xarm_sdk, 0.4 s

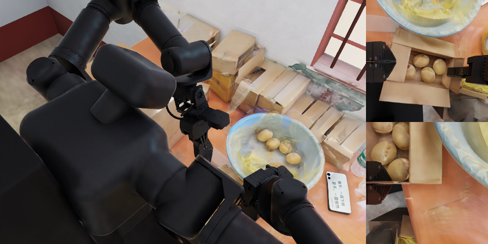R 190 -283 66, -13 3 -99, -24 -97 0, 3. L 239 -87 181, -2 -35 -94, -100 3 1, 0. Camera -174 -377 1011, 45 42 -79, 69 -73 0
right.set_servo_cartesian([189.8, -283.1, 66.3, 179.8, 7.7, -13.7])
right.set_gripper_position(25)
left.set_servo_cartesian([239.5, -86.5, 181.0, 179.5, -20.6, -91.3])
left.set_gripper_position(0)

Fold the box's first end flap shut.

right.set_servo_cartesian([178.9, -241.0, 66.4, 180.0, 7.9, -18.1])
right.set_gripper_position(0)
left.set_servo_cartesian([259.9, -22.5, 268.0, 182.4, -22.6, -90.9])
left.set_gripper_position(374)
